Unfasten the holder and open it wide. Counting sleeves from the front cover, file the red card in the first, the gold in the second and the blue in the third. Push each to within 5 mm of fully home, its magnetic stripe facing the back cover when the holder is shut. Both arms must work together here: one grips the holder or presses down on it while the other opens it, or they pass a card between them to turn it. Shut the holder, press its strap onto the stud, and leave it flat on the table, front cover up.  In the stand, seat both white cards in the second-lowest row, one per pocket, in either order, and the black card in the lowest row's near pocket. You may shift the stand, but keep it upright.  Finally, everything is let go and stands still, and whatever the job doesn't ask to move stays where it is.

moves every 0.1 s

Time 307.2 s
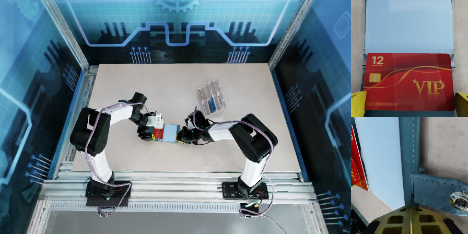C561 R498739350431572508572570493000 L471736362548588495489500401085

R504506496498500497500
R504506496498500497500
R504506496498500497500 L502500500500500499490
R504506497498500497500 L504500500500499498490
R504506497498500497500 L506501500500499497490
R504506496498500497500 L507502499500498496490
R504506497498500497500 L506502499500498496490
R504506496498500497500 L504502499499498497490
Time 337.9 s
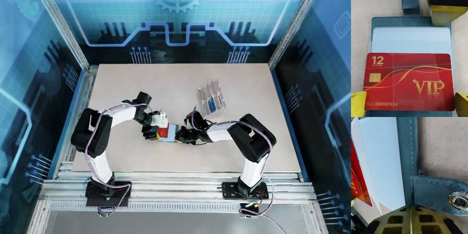C561 R496739350431572510571569490000 L477734362551586497490502401085

R503505496 L495510497498499504490
R503505496 L495510497498500503490
R503505496 L495510498499500503490
R503505496 L495509497499500503490
R503503497 L497502499499500503490
R504502497 L499496500499500503490
R504501498 L500493500499500504490
R505499498 L500493501499500503490
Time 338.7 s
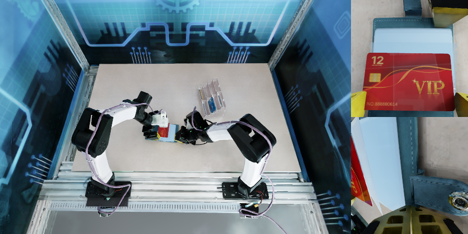C561 R496739350431572510571569490000 L478733363550586497490502401085

R505497499 L498494499
R506494499 L496496498498499503490
R506491499 L496497497498499503490
R506490499 L496497498
R505486500 L497497498
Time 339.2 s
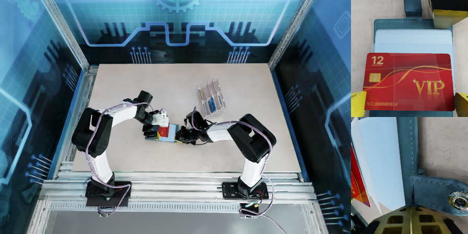C561 R496739350432572510571569490000 L478733363549587496490501401085

R506483500 L498497499
R505482500 L498497499
R504482502 L499498499
R503483504
R501482505
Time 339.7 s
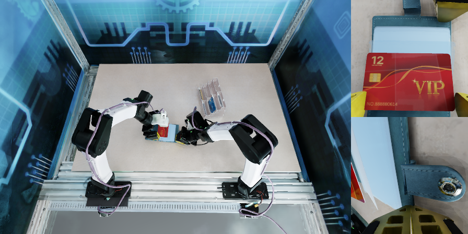C561 R497739349433574508573567488000 L477733362548588496491500400085

R501483506 L501498500
R501482506 L501498500
R499483506503500501500 L501498501
R496484508504499502500 L500498501
R496488508504499502500 L500498501
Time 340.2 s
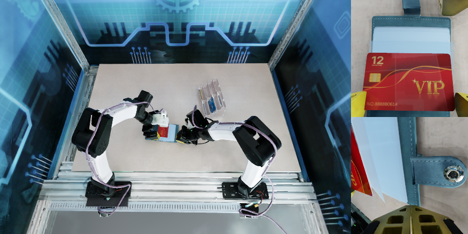C561 R497735349434575508574566488000 L477733362548588495490500400085

R498495505502500502500 L500498501
R500499502
hold
hold
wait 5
R497498501500500501522 L492499500501500497490
